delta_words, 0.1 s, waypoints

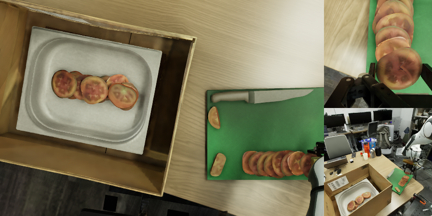R 312 1181 -289, -32 95 -4, -6 3 100, 68. Camera 1256, -6 99 -12, 100 6 0

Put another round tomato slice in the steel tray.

R left 23 up 69 away 6 tipaway 1 open 1
